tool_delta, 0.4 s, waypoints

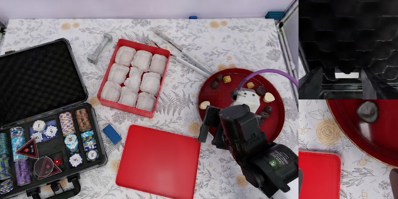R 203 630 137, 2 79 61, 98 10 -15, 88. L -481 668 174, -21 76 61, 95 1 32, 38. Camera 755, 1 94 34, 100 -1 0

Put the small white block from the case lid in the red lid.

R500500500 L493502501499499499498
